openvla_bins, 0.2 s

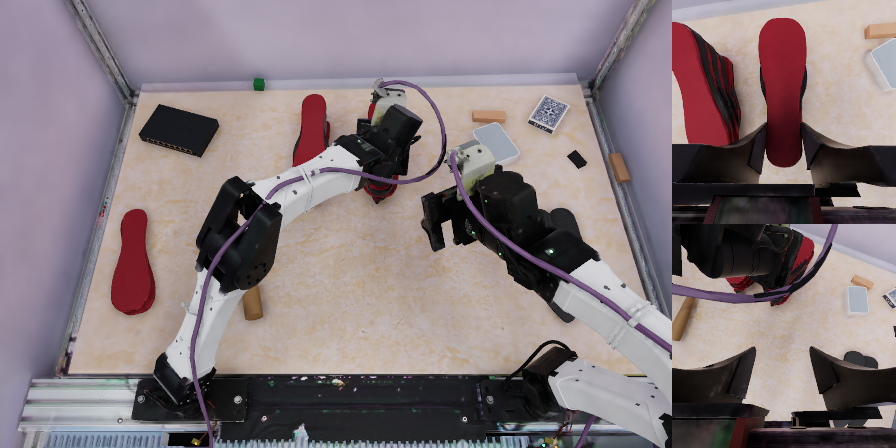R 192 -21 873, -35 -41 84, 90 -39 18, 87. L 94 -137 1046, 12 -35 93, 99 10 -9, 54. Camera 956, -3 -49 -87

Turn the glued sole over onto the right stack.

128 128 128 128 128 128 255 128 129 132 128 128 128 88
